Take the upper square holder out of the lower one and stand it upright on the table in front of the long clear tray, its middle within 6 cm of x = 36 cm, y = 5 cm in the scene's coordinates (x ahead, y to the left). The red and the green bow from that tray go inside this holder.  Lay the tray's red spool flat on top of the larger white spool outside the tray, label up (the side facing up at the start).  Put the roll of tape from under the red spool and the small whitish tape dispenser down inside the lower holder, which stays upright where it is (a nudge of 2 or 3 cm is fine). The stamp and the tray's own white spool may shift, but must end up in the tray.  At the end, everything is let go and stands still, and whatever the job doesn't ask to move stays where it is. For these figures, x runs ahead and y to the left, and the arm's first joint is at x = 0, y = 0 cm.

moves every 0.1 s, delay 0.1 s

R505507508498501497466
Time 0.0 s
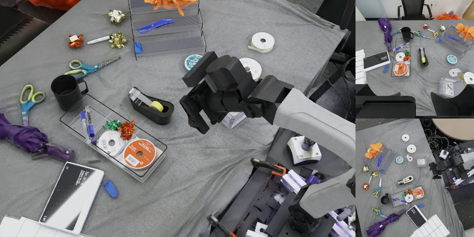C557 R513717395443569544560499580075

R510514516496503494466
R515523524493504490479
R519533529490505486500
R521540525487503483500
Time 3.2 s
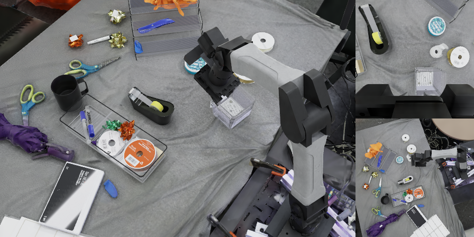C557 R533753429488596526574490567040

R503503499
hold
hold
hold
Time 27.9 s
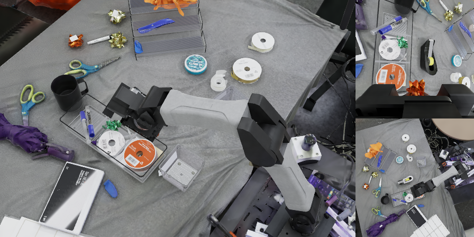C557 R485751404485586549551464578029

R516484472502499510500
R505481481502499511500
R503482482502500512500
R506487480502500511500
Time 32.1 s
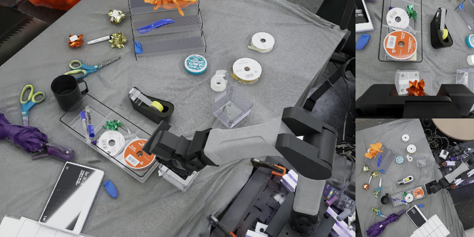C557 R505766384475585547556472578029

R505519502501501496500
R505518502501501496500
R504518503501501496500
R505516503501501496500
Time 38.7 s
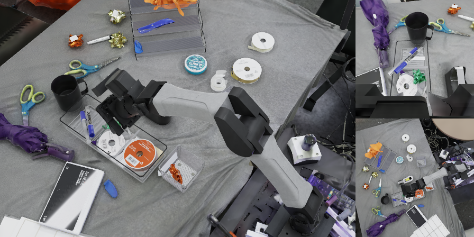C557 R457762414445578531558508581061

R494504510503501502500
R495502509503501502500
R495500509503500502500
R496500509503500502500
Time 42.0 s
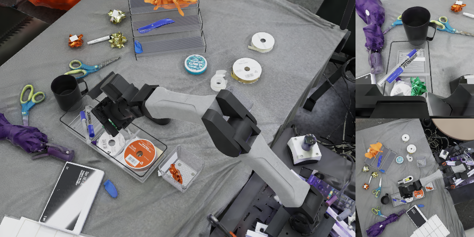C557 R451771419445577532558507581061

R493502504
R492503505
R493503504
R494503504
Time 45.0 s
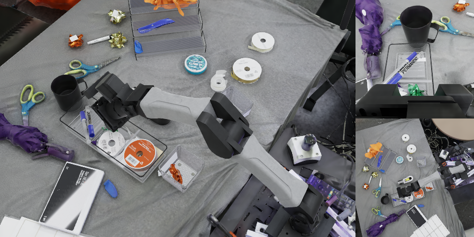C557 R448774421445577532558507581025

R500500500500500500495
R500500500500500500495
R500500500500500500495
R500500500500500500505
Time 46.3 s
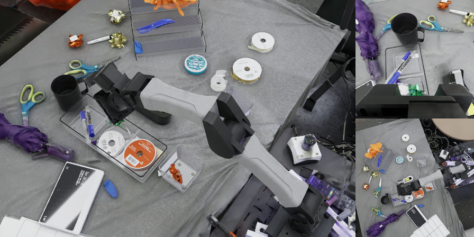C557 R453764420456582536571507570024

R530450479500528500500
R537460476500528500500
R542471474499528499500
R534480480500522500500
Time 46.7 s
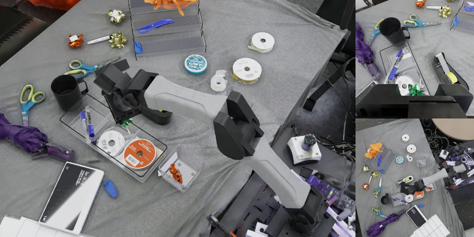C557 R460755415467584544585506553024

R533482481501522500500
R533481480501523501500
R528480482502519502500
R530477480502520502500
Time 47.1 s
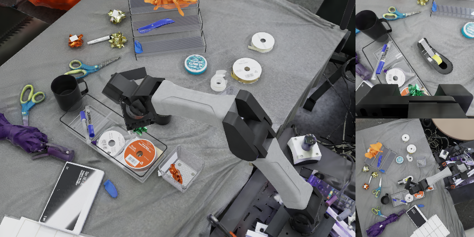C557 R473756409483587547595502531024

R532477478502522502500
R528479481502518502500
R532480479501520501500
R535482478501522501500
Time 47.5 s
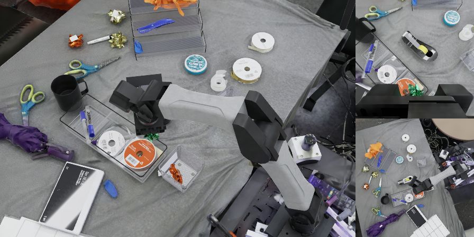C557 R481754403493587548599500514024

R531483481501518501500
R534483479501519501500
R535483478502521501500
R538484475501522501500
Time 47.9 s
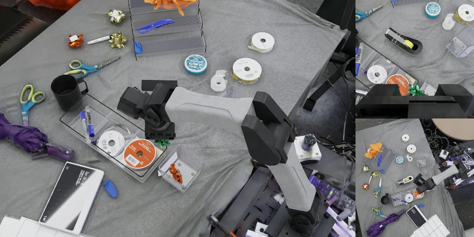C557 R491753398504588547600498496024

R536485476501521500500
R526485483502515501500
R522487486502513502500
R520489487503512502500
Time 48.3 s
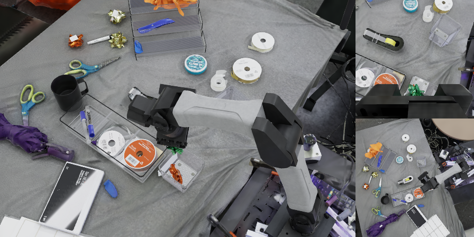C557 R500752392514589544597495478024

R519489487502510502500
R516491489503508502500
R512493492503506502500
R510495493503505503500
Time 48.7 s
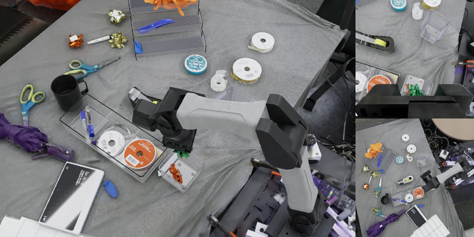C557 R504753389519589542595494469024

R509496494503505503500
R507493495503503503500
R503493497504502504500
R501494498504501505500
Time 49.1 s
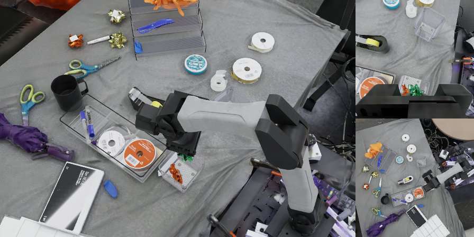C557 R507755388523589540593492466024

R501494498504501504500
R499492499504501505500
R496490500505500506500
R496490500504500506500
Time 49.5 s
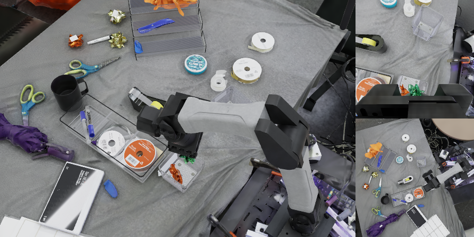C557 R508756387524589539593490465024

R496490500504500506500
R496490501504500506500
R496490501504500505500
R496493501503500504500
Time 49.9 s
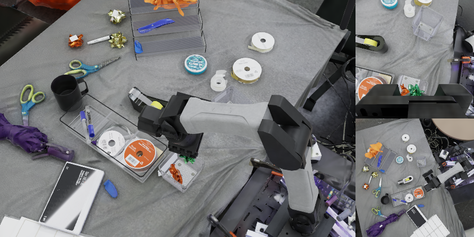C557 R508755387522589541593493465024

R497498501
hold
R501502500
hold
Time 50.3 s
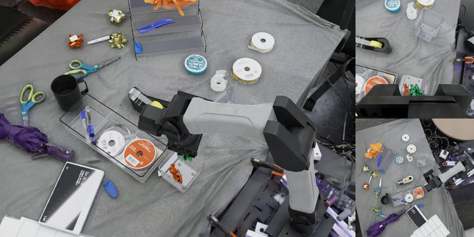C557 R507753387519588543593497465024

hold
R501509501500499499500
R500518501500497499500
R500527501
R498531501
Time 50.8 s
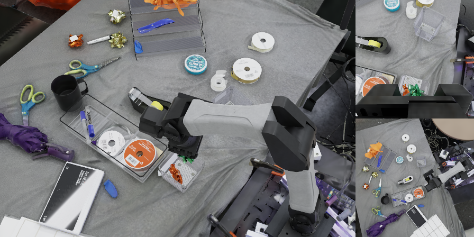C557 R508756387519588543593497465024

R496525502
R495525502
R496526502
R499529501499497497500
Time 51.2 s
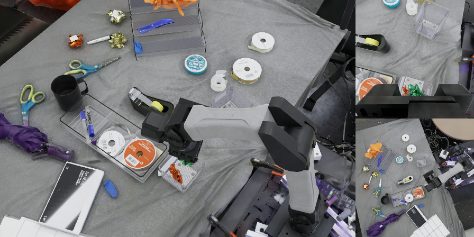C557 R507761387517588544594499465024

R501526500498497496500
R501523500498497497500
R500520500498498497500
R501521500498498496500
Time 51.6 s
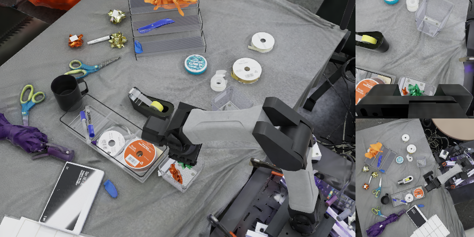C557 R507766388516588545594500465024

R502521499498498496500
R503519499498498496500
R504519498498498496500
R503519499498498496500
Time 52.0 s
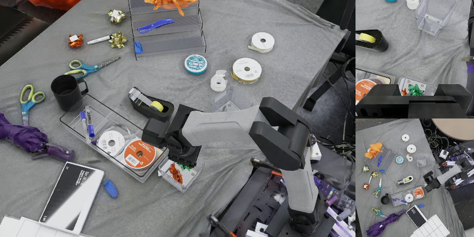C557 R506768388516588545594501465024

R503518499498498496500
R503516499498498495500
R503514499498498495500
R503513499498498496500
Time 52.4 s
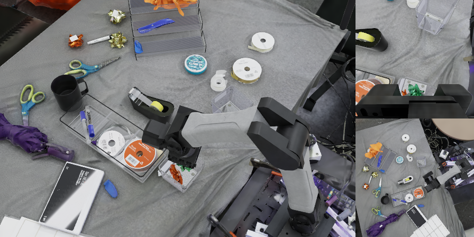C557 R506770388516588545594501465024

R503512499498498496500
R503512499498498496500
R503510498498498496500
R502506499498498497500
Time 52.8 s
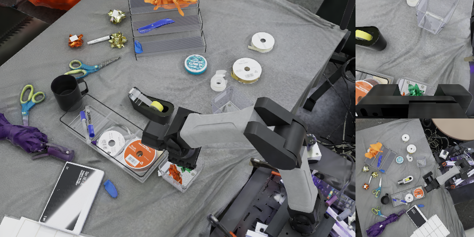C557 R506771388517588544594500465024

hold
hold
hold
R500499500500500500525
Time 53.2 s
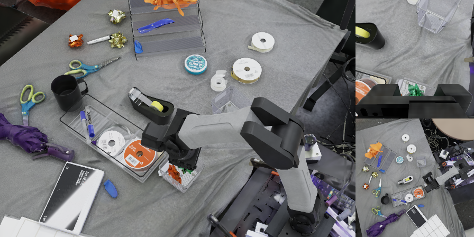C557 R507773388518588544594497467024

R500499500500501500525
R500499500500501500516
hold
hold
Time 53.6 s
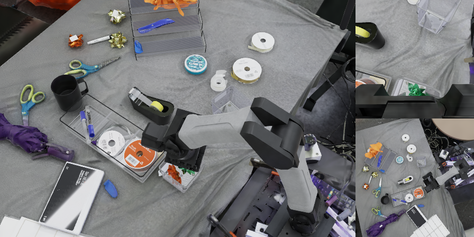C557 R507773388518588544594497467049

hold
hold
hold
hold
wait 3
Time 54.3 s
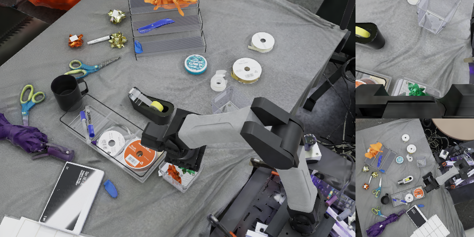C557 R507773388519588544594496467049

R500489500
R499478500
R498462501
R498449501500499502500
R487450505500493503505
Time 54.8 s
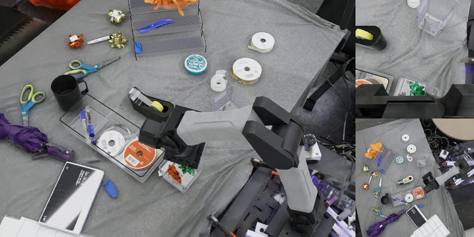C557 R507770388520588543594495467049

R478455508500486504505
R480468506500486503500
R477484507499483502500
R474497508497479500500
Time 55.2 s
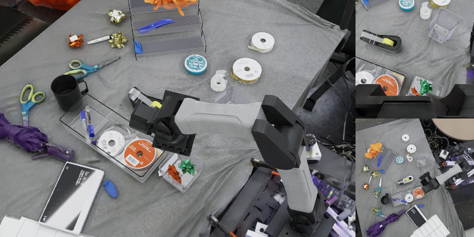C557 R498756392512588547597501475054

R477502507497482499500
R470505508497481501500
R465505509497479503500
R459505512498478505500
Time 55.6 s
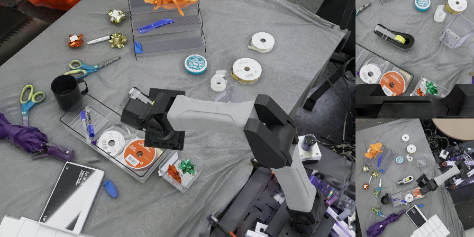C557 R492756393506588546600498490054

R458506514499478506500
R470505510499484505500
R477509509499487504500
R482512508499489504500
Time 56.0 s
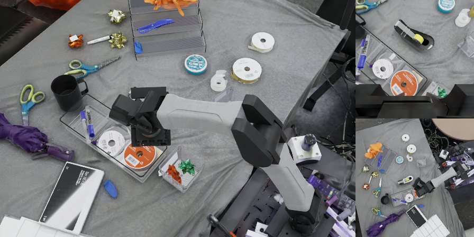C557 R482758396497589545600500506054

R482514508499490504500
R484511507500492504500
R487510505500494504500
R489508505500496504500
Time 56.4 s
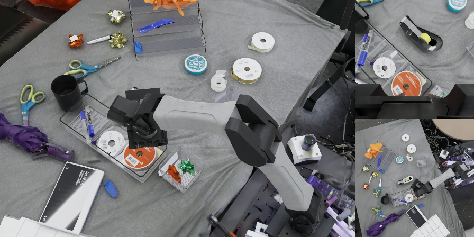C557 R480762397494590544599500513054

R490509504500497504500
R492512503500497503500
R494512502499497502500
R496514501499497502500
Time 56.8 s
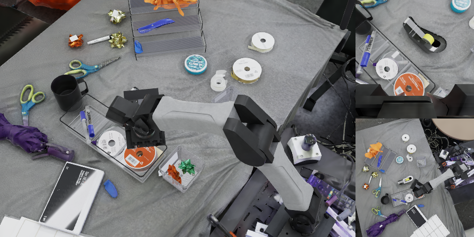C557 R478763398492589545599502514054

R498515501499497501500
R499514500499497501500
R500513500499497501500
R500511500498497500500
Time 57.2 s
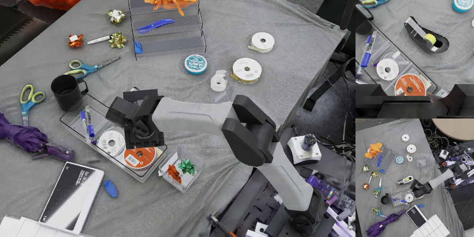C557 R477764398491589545599503515054

R500510500498497500500
R500509500
R500507500
R500506500
